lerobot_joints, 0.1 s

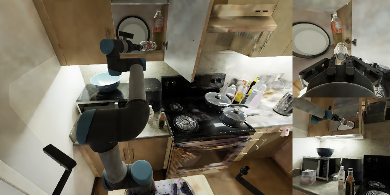R joints -185 -90 79 -156 -128 13, 590 -70 734, 71 -68 -18, -70 -71 -9, 27. Camera -300 23 935, 80 -13 -58, -16 -99 0
{"j1.pos": -184.9, "j2.pos": -90.4, "j3.pos": 79.3, "j4.pos": -155.5, "j5.pos": -128.1, "j6.pos": 13.4, "grip.pos": 31}

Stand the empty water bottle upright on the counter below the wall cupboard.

{"j1.pos": -185.0, "j2.pos": -94.3, "j3.pos": 70.5, "j4.pos": -131.4, "j5.pos": -127.0, "j6.pos": 26.3, "grip.pos": 1}
